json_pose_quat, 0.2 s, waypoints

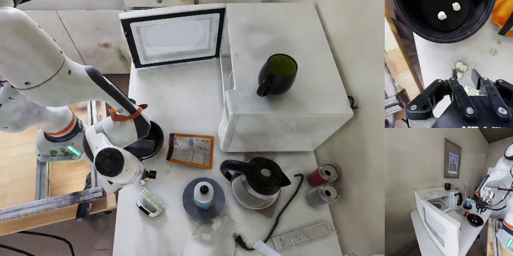R 236 -213 67, 7 19 -98, 93 -36 0, 33. Camera 357 -515 960, 11 45 -89, 97 -24 0
{"arm": {"position": [0.236, -0.213, 0.067], "rotation": [0.057, -0.820, -0.563, -0.083], "gripper": 0.033}}

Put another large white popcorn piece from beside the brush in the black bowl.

{"arm": {"position": [0.237, -0.215, 0.067], "rotation": [0.060, -0.819, -0.564, -0.085], "gripper": 0.034}}
